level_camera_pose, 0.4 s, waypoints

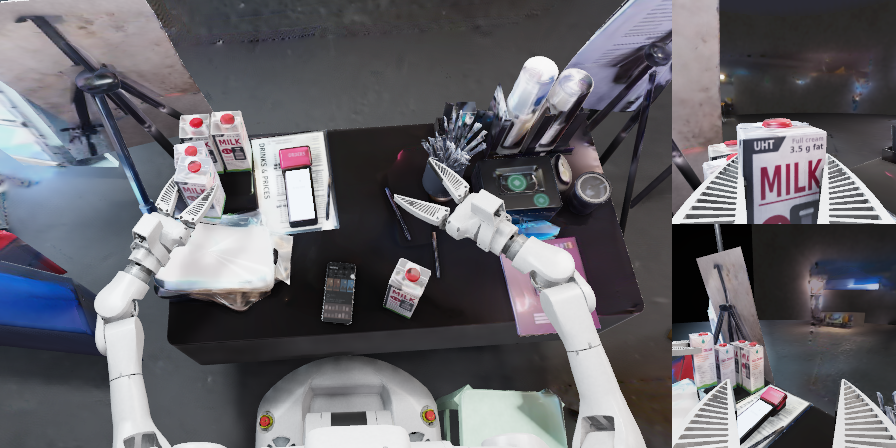R 165 1034 564, -73 13 67, 67 0 74, 108. L -337 1105 607, 42 2 91, 91 2 -42, 81. Camera 1324, -1 91 41, 100 1 0
R541758391427513567567500574108 L416776402542502591591502458081

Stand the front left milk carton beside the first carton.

R541758391427514567567500574110 L416773401542500591591502458042
